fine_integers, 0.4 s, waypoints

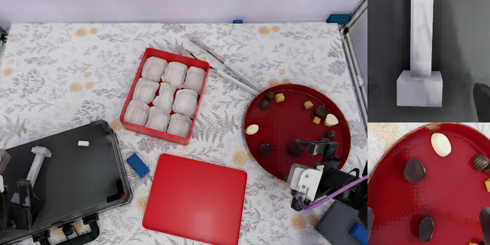R 270 -264 134, 54 62 -57, 82 -22 53, 88. L 204 345 141, 58 -13 -81, -16 -99 4, 83. Camera 146 -1 755, 34 -2 -94, -3 -100 1
27035,-26426,13390,-19351,-19092,-14165,8780,20407,34542,14056,28953,-2139,9371,8320

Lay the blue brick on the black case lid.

27021,-26420,13388,-19356,-19074,-14141,8780,19454,34206,17719,28974,-2288,9332,8420
